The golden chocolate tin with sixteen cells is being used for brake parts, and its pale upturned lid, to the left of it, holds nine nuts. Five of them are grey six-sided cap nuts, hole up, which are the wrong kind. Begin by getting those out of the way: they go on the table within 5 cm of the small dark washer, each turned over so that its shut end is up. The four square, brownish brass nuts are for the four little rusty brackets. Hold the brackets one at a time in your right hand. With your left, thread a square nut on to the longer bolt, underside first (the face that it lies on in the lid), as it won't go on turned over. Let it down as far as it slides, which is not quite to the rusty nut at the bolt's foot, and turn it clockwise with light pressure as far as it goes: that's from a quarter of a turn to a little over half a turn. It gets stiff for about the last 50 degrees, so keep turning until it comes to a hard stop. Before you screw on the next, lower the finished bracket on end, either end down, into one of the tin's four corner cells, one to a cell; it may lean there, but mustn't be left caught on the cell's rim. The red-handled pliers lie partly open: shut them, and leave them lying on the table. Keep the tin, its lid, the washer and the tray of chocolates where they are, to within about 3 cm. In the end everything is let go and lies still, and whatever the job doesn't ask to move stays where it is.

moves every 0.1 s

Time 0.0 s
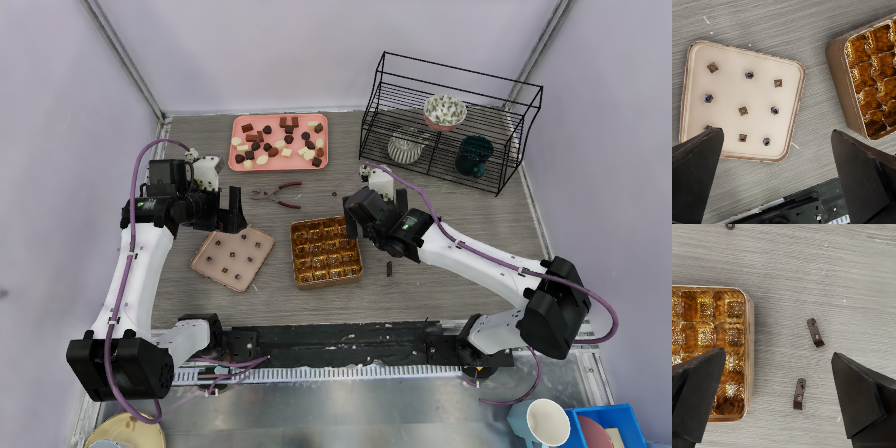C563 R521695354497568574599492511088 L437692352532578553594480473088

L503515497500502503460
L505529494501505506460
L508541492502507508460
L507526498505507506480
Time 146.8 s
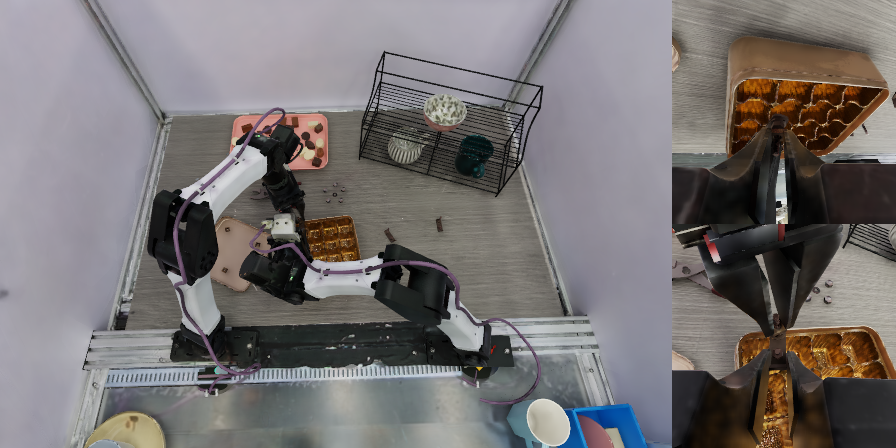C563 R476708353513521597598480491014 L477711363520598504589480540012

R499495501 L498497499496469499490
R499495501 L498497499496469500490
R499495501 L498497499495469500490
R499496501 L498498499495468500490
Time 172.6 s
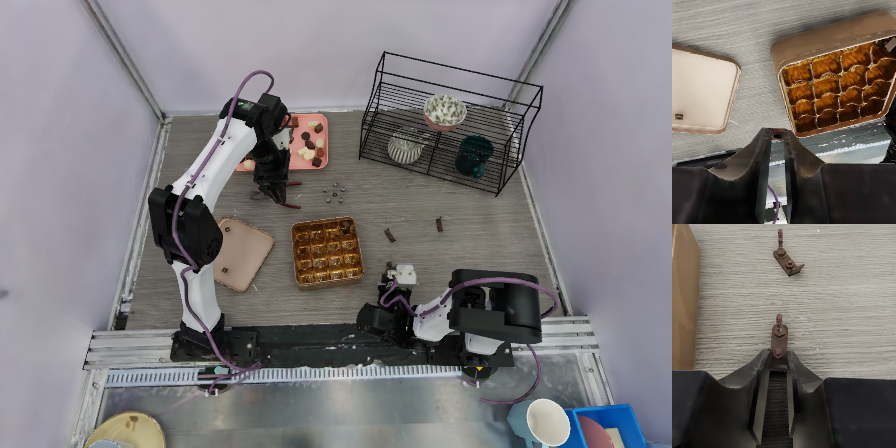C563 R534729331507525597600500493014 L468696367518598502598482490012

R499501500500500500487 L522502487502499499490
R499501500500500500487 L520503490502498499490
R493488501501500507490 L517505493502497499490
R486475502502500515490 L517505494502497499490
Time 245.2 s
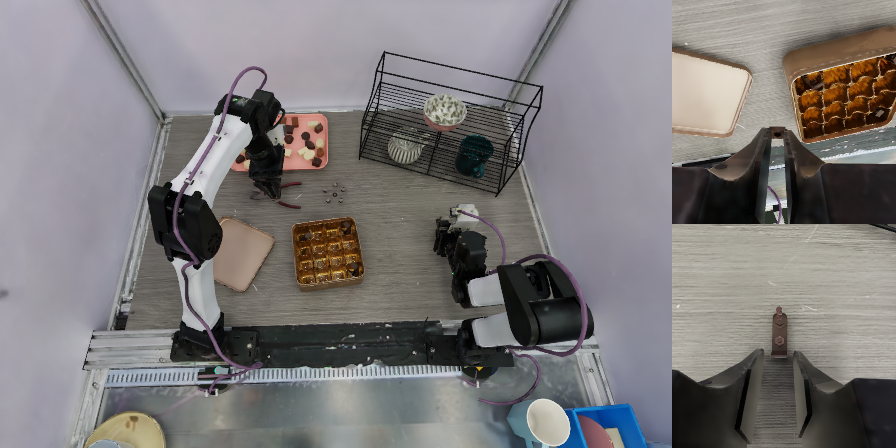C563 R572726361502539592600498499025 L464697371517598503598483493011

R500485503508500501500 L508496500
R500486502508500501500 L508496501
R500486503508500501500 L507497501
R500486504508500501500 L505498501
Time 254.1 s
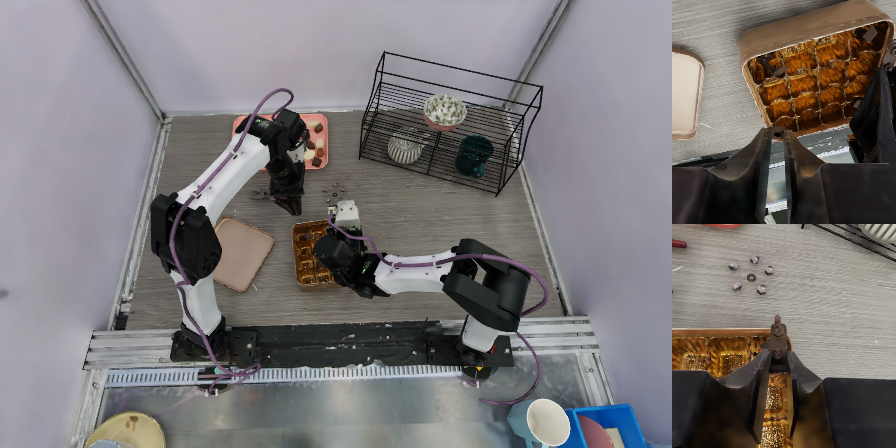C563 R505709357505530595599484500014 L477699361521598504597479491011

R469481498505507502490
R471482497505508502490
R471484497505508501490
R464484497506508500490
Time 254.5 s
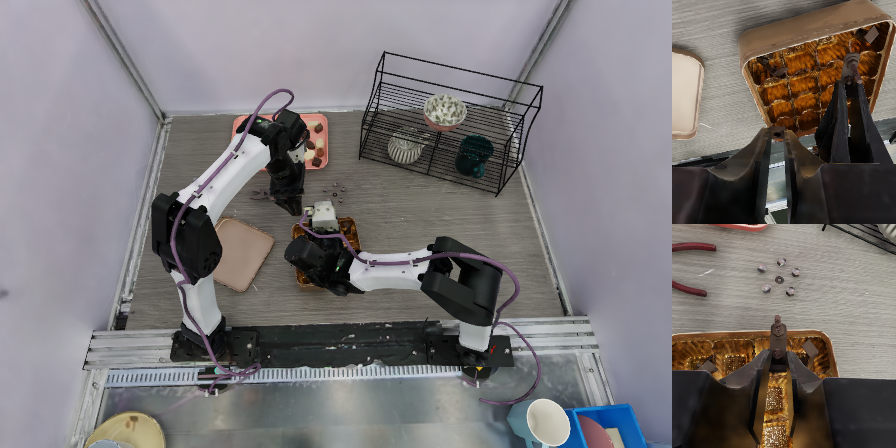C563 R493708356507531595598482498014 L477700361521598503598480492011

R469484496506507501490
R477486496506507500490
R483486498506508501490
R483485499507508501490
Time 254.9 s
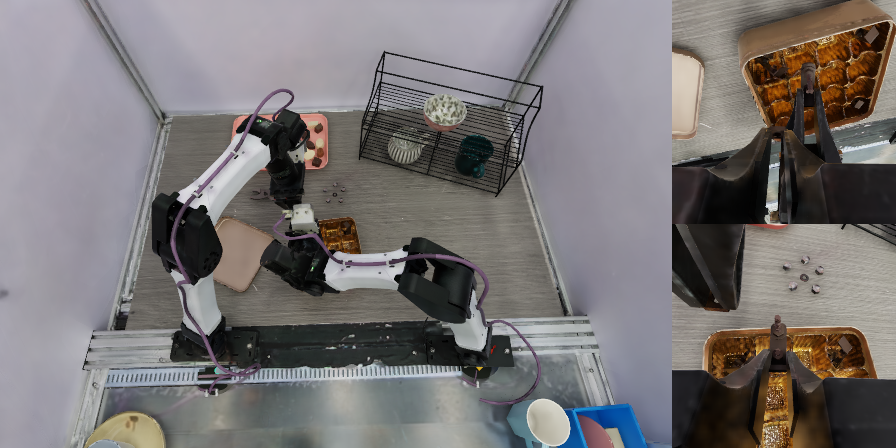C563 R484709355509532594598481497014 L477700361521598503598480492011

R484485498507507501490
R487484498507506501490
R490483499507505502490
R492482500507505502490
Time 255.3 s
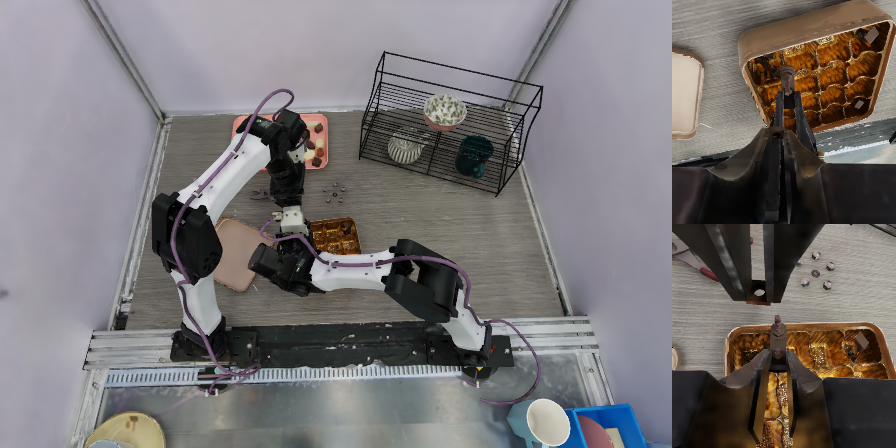C563 R480710354511533594598479496014 L477700361521598503598480492011

R491481500508505502490
R490481500508505502490
R489481500508505502490
R492481500508505502490
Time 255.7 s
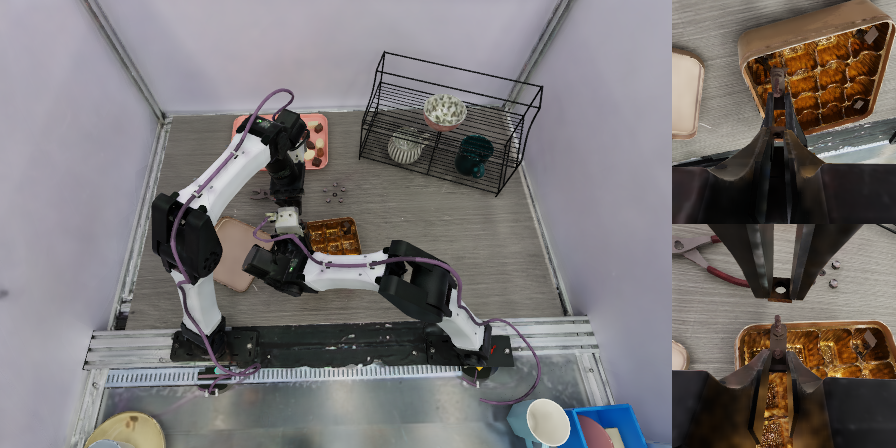C563 R477711354511533594598479496014 L477700361521598503598479492011

R496480501508505503490
R499480502508505503490
R499479502509504503490
R498479502509504503490
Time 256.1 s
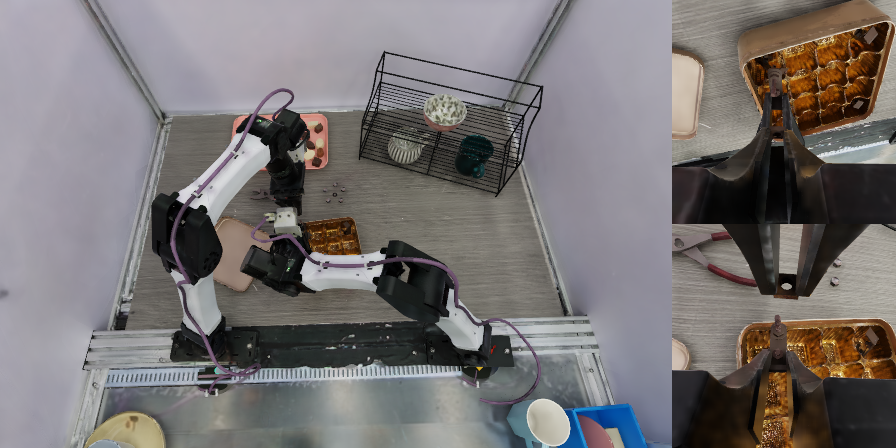C563 R477711353512533594597478495014 L477700361521598504597479492011

R498478502509504503490
R498480502508504503490
R498483503507503503490
R500488503505503502490
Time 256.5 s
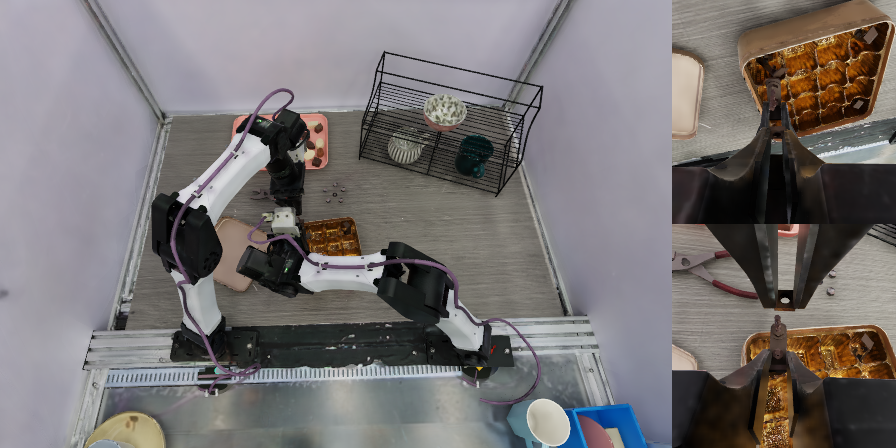C563 R476707354514528595598481492014 L477700361521598504597479492011

R502494502503502501490
R501497501
hold
hold
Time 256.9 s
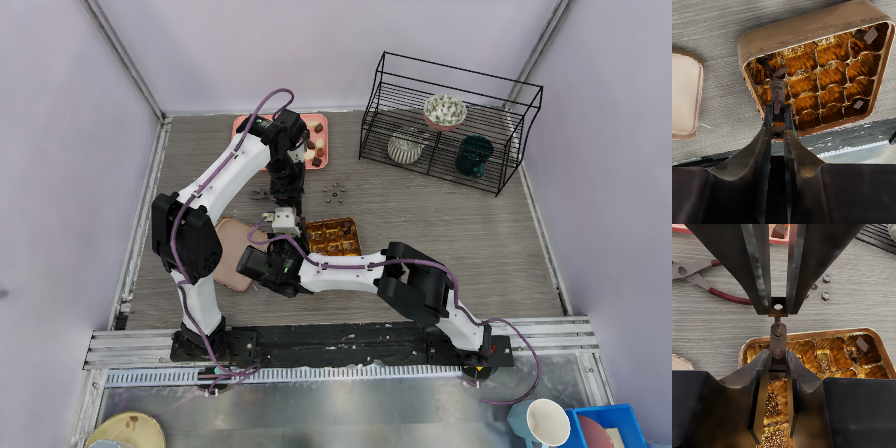C563 R476706354515526595598481489014 L477700361521598504597479492011

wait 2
L500502500
L500505501
L501507501
L501509502
L501511502
L501513503
L501513502
L500513500
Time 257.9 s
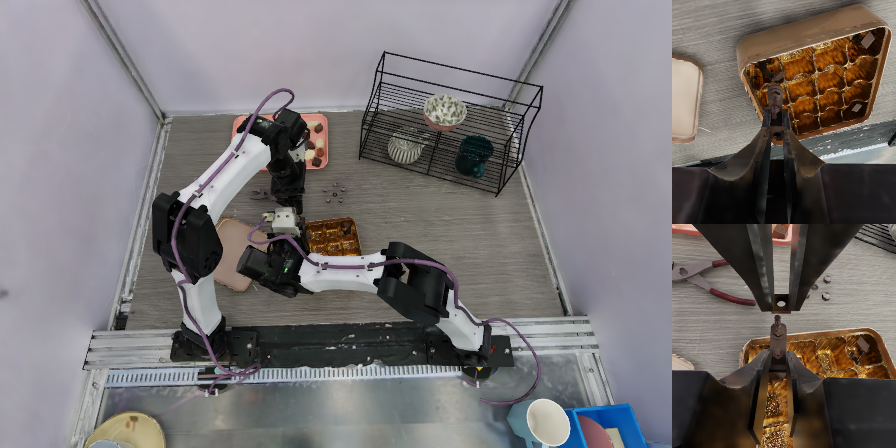C563 R476706354515526595598481489014 L477700362522598505597479491011

L500512499
L499511498
L499510498
L499510498
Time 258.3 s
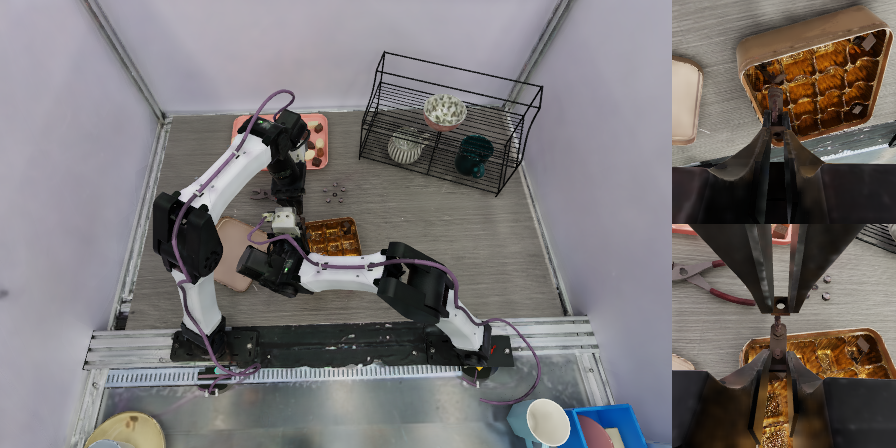C563 R476706354515526595598481489014 L477701362521598504597479491011

L499508498
L500505500
L500502501
hold
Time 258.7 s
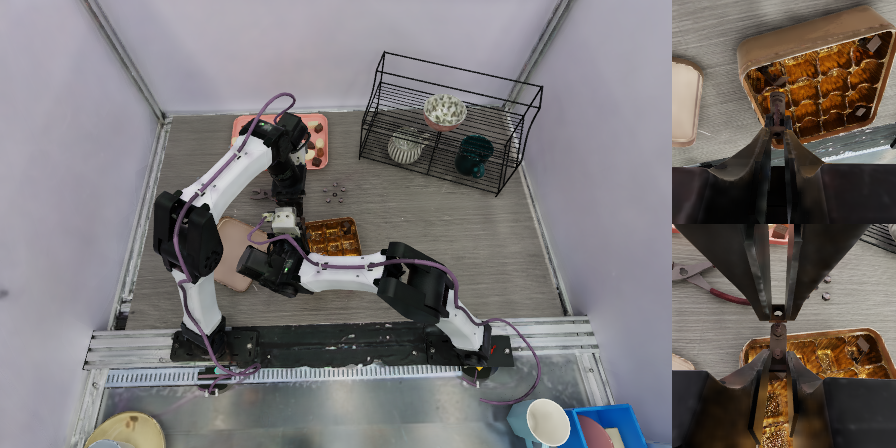C563 R476706354515526595598481489014 L477703362521598504597479491011

hold
hold
hold
L500502499
L500504500
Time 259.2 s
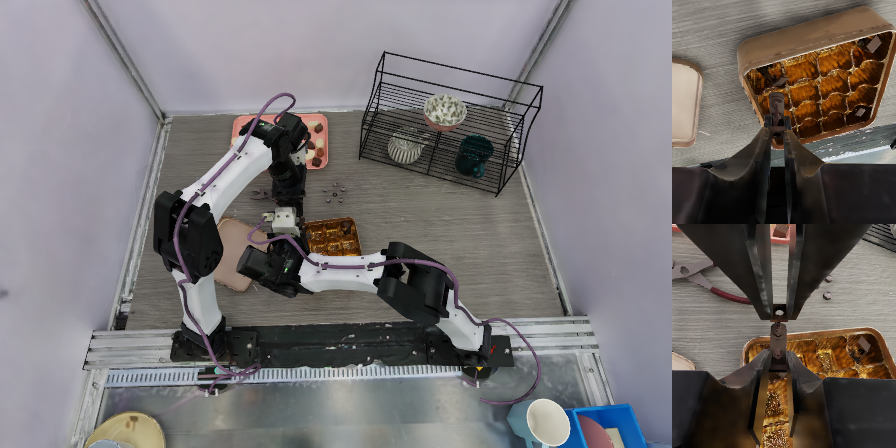C563 R476706354515526595598481490014 L477703362521598504597479492011

L500506500
L500506501
L500504501
L501502501
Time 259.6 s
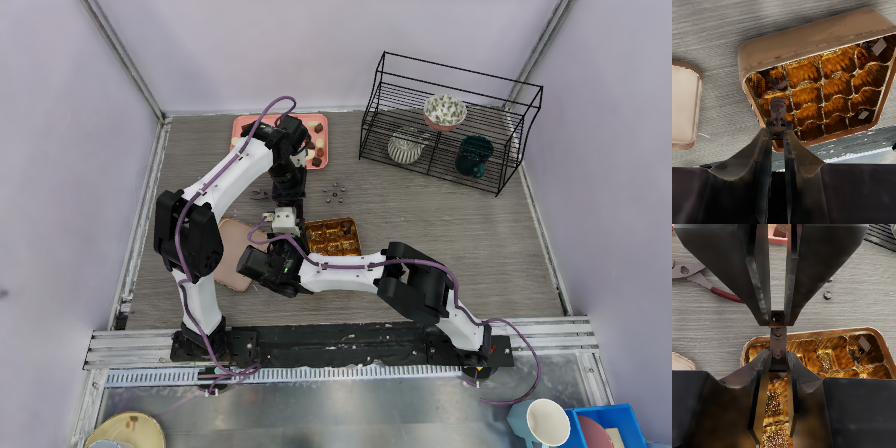C563 R476706354515526595598482490014 L477705362521598503598480492011

hold
hold
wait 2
L499501500499492500490
L499503500497484500490
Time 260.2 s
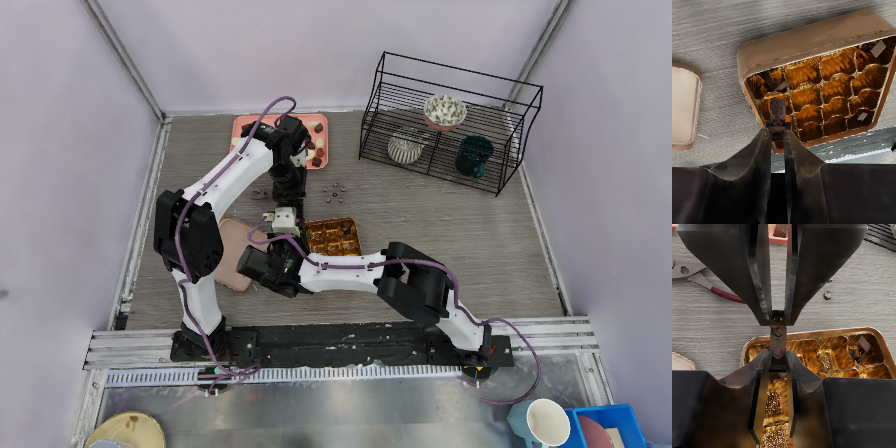C563 R476706354515526595598482490014 L477706362521598503598479494011

L499506500496477499490
L498506500495472499490
L498505500495470499490
L498501499495469498490
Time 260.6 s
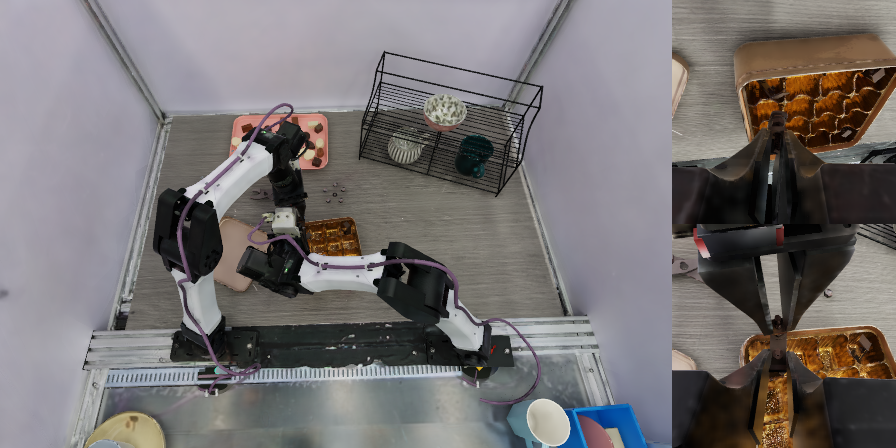C563 R476707354514528595598481491014 L477710362519598503597481517011

R500497501 L499498500495468498490
R500495502 L498496501496468497490
R501494502 L499496501496468497490
R500494502 L499497501496468497490
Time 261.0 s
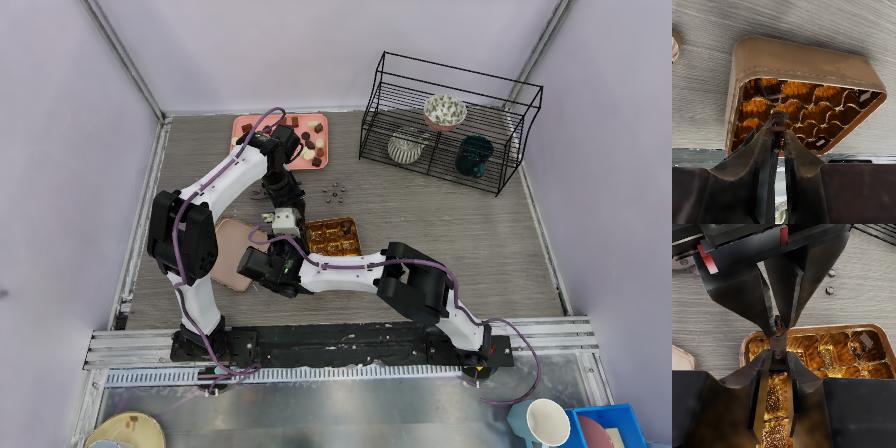C563 R476708353514529595598480492014 L477710362519598503588481544011

R500494502 L499497501496468498490
R500494502 L499497501495468498490
R500494502 L499498501495468498490
R500494502 L499498501495468498490
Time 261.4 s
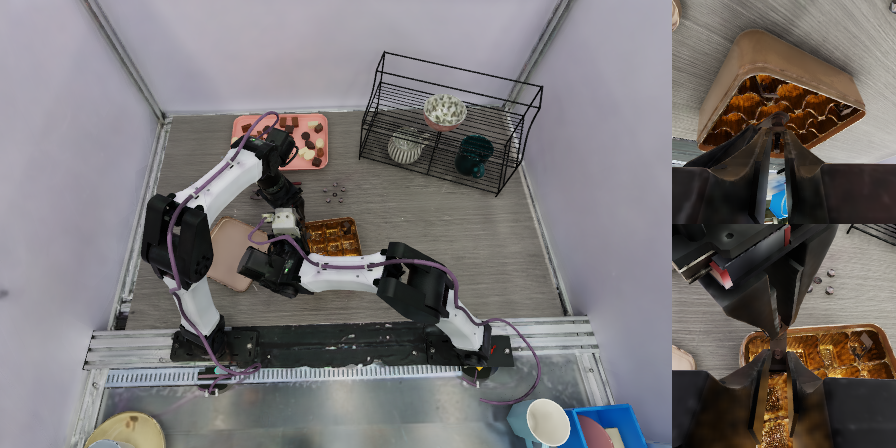C563 R476708353514528595598480492014 L476711362518598504572484567011

R500494502 L499497500496468498490
R500494502 L499497500495468498490
R499495502 L499497500495468498490
R499496502 L498499499494468498490
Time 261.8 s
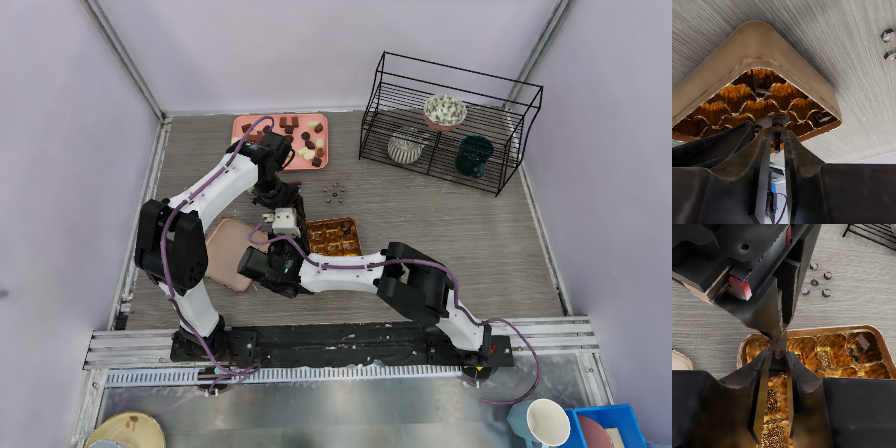C563 R476707354515527595597480491014 L476710362518598505550486585011

R498497501 L497499499494468498490
R498497501 L497499499494468498490
R498497501 L497499499494468499490
R498497501 L497499498494468499490
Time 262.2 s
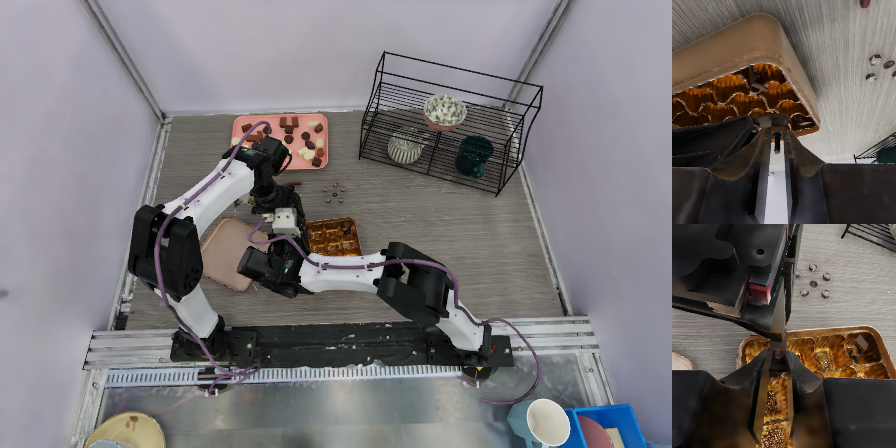C563 R476707354515526595597480490014 L476710362519598506525490596011

R498498501 L497499500497484500490
R498498500 L498499501500500500490
L498499501502514501490
L499499502504522502490
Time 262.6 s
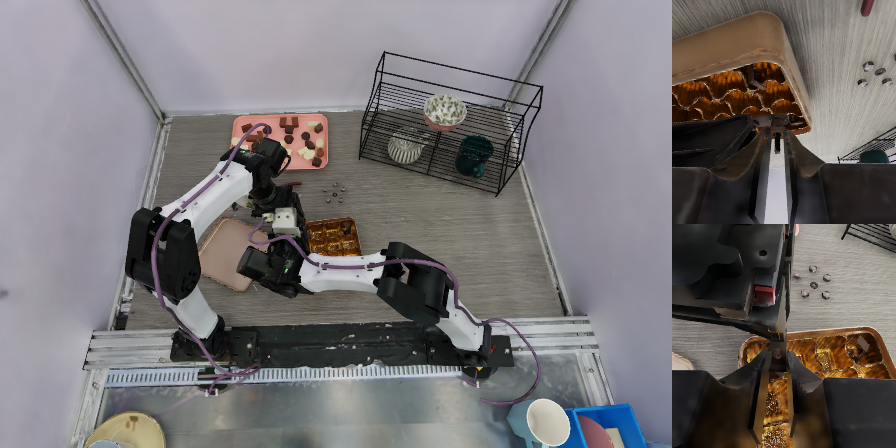C563 R476707354515526595598481490014 L476710362519598507521489597012

L499499502505527502490
L498499502505529502490
R498500499 L498499501505530502490
R498500499 L498499501505530503490
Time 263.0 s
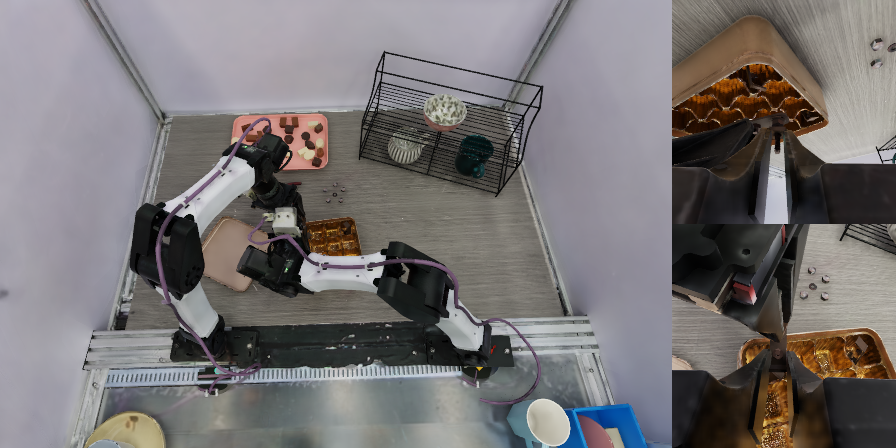C563 R476706354516525595598481489014 L476709363520598507545485588012

R498501499 L498499501504531503490
R498501499 L499499501504531503490
R498501499 L499499500505532503490
R499502499 L500500500505531502490
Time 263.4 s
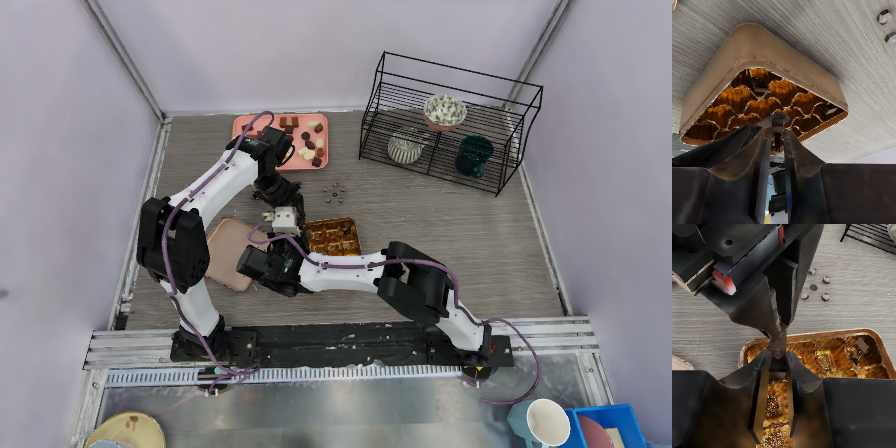C563 R476706354516525595598482489014 L477709363520598506567481572012

R499502499 L500500500506532502490
R500503499 L500500500506532503490
R500503499 L501499500506532503490
R500503499 L501499500506532504490
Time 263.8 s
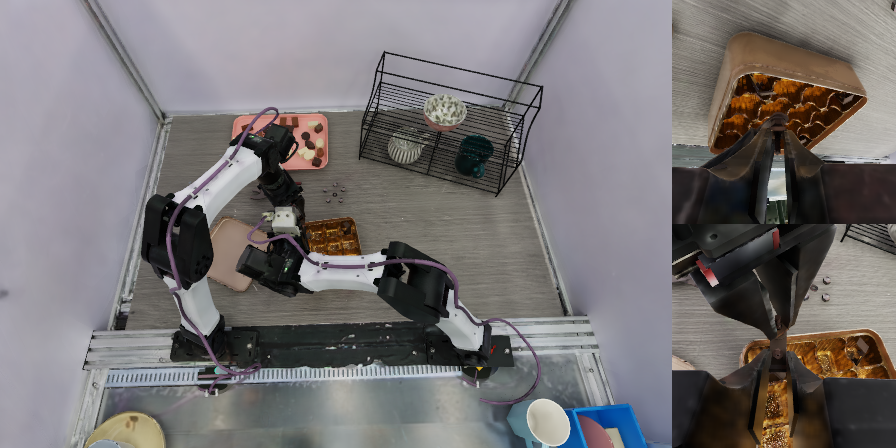C563 R476706354515525595598482489014 L477709363522597506584478550012

R500503499 L501499499505532504490
R500503499 L501499499506532504490
R500503499 L501498499506532503490
R500503499 L501498499506532503490
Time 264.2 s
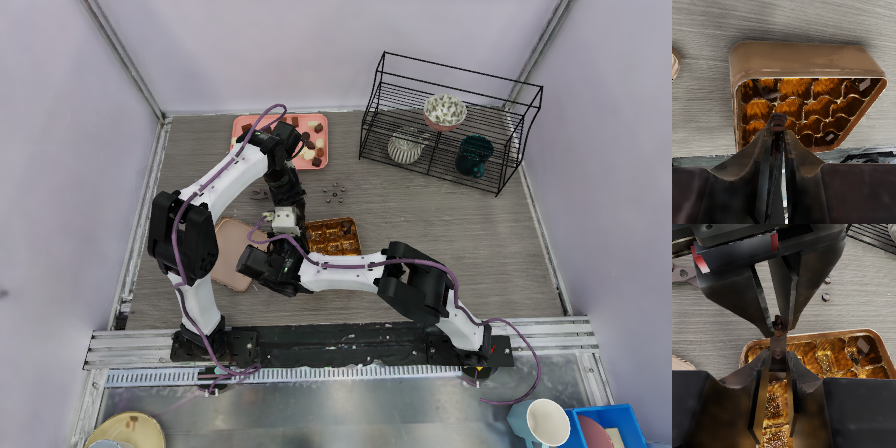C563 R476706354515525595598482489014 L478709363522597505595478523012

R500503499 L501498499506532503490
R500502499 L501498499506532503490
R500502499 L501498498506532503490
R501502499 L501497498506532503490
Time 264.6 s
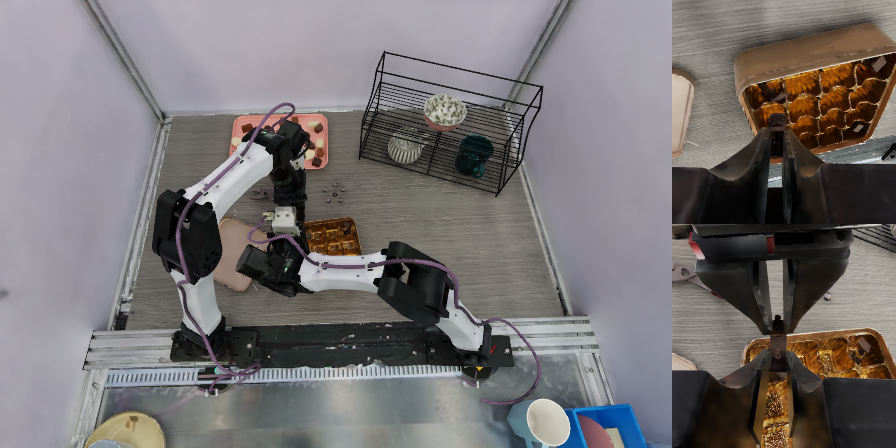C563 R476706354515526595598482490014 L478709363522598505598479495011

R501502499 L502497498506532503490
R501501499 L502496498505533503490
L502497498505533503490
R502501499 L502497498505533503490
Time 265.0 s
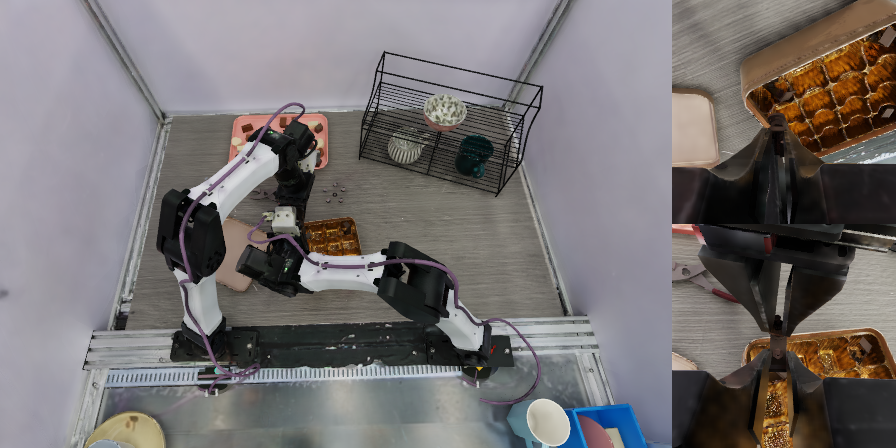C563 R476706354515526595598482490014 L478709362521598504593482467011

R502501499 L502497498506532502490
R502501500 L503496498506532502490
R502501500 L503496498506532502490
R503500500 L503495498506533502490
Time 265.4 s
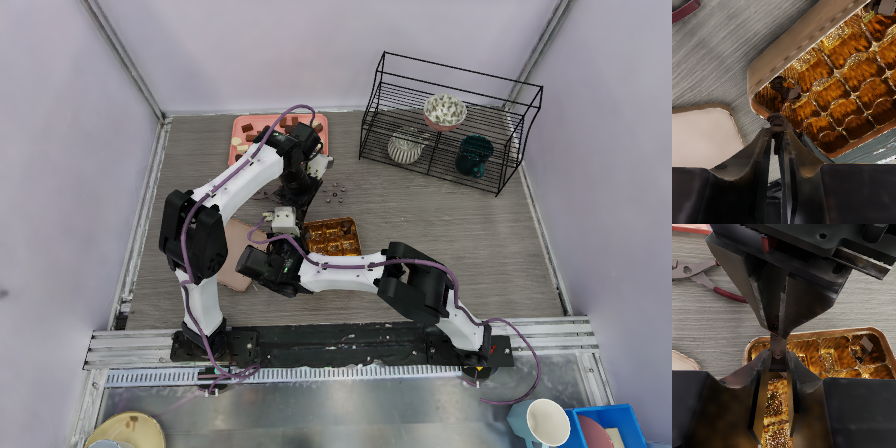C563 R475706354514527595598482490014 L478709361520598503580485442011

R503500500 L503495498506533502490
R502500500 L503494498506533502490
R502500500 L502494498506533502490
L502493498506533501490
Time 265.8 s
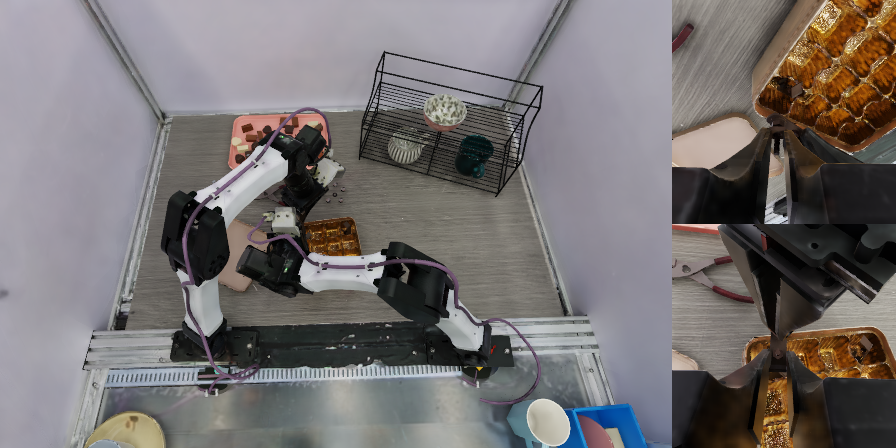C563 R476707354514527595598482490014 L478709361520598502563489423011

L500500500500500500490
L500500500500500500490
hold
hold
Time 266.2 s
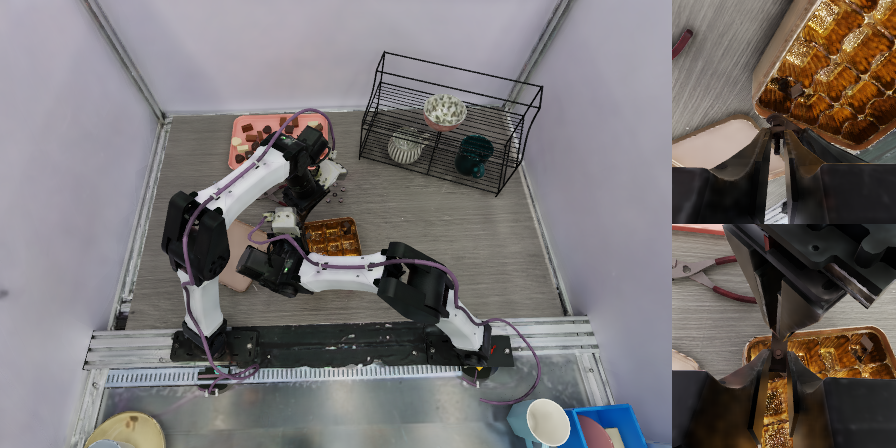C563 R476707354514527595598483490014 L479709361520598502561489421011

hold
L500500500500500500517
L500500500500500500517
L500500500500500500515
R501502500
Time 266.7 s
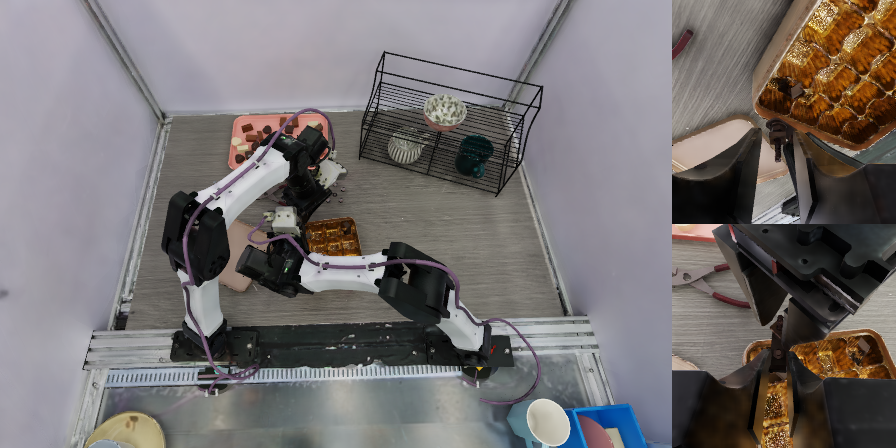C563 R476705354515525596598484489014 L479709361520598502561489421027

R500505500498499498490
R500507499497499498490
R500507499497499498490
R500506499498499498490
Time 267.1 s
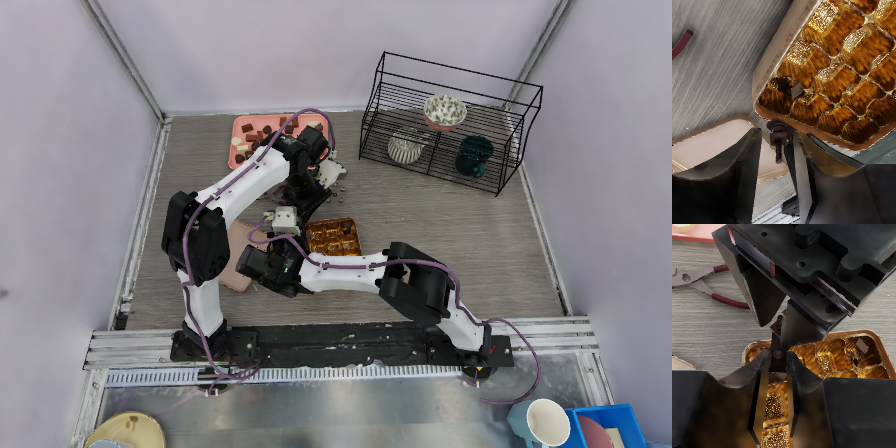C563 R476705354515525596598483489014 L479709361520598502561489421027

R500506500498499498490
R499506500 L497487499
R499506500 L494474499
R499506500 L492462498
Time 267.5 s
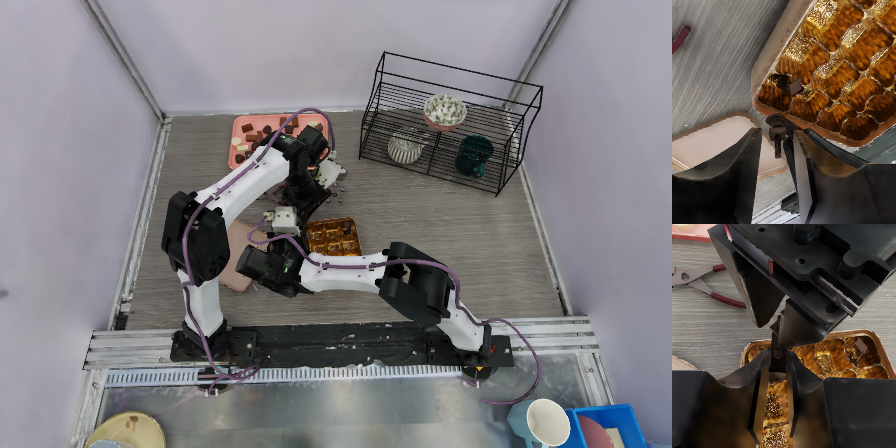C563 R476705354515525596598482489014 L478708360519598501561489422027

R499505500 L492451500
R499505500 L484462511501502500500
R499504500 L475477521
R499504500 L471491526498503501500
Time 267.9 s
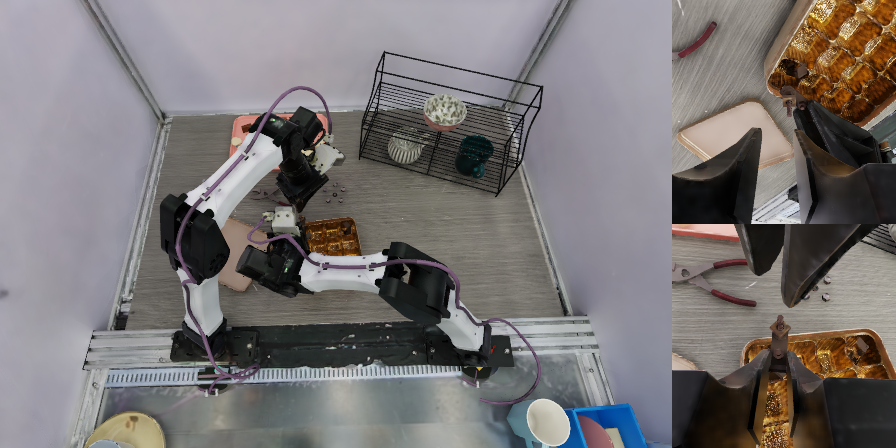C563 R476705354515526595598482490014 L476698365521598504560491421027

R501500496493502504490 L477498518497502502500
R502495491486505508490 L488497507498503501500
R503493487481507512490 L496492500
R508495484477509514490 L501488499501503499500
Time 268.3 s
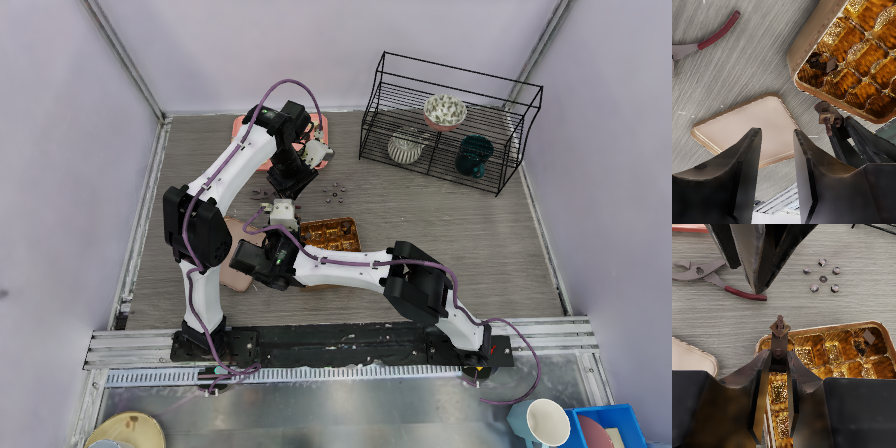C563 R473700352513537592599490490014 L470700369518598501560489421027

R514504480475510512490 L501488499
R516509480473510511490 L501488500
R516508481473511512490 L502491499
R514508481474511512490 L501494499
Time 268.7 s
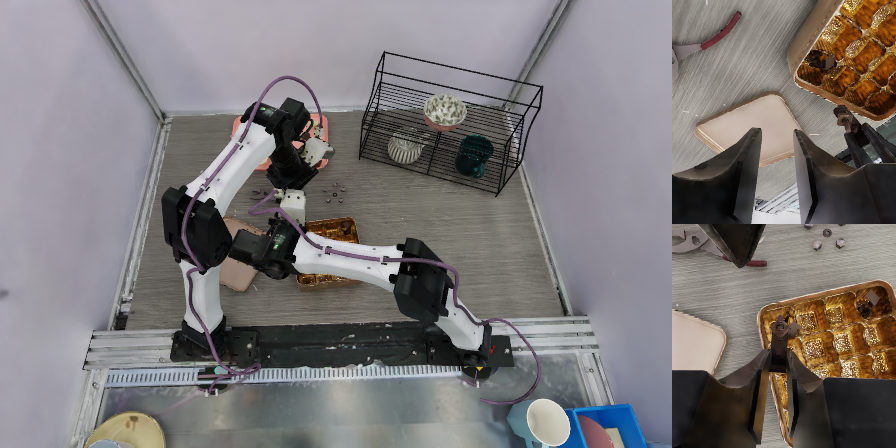C563 R475700347514559580599498484014 L471698369519598501559490420027

R512505480474511513490 L501496499
R509501479474511514490 L501497499
R507497479474512516490
R507494479474512517490
